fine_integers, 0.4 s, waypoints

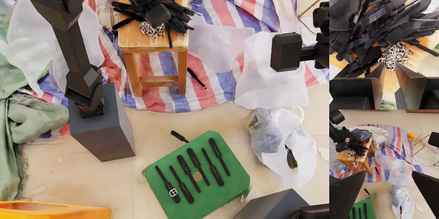R 277 -91 282, 59 48 -65, 63 -78 0, 86. L 323 327 52, 11 -4 -99, -39 -92 0, 16. Camera -145 -42 742, 31 21 -93, 53 -85 -2
27693,-9064,28227,-24699,-8769,-11417,8600,32265,32690,5182,30529,-6226,1832,1626

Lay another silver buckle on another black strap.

27690,-9065,28225,-24705,-8774,-11398,8600,31086,18384,3572,30260,-6358,1298,1301
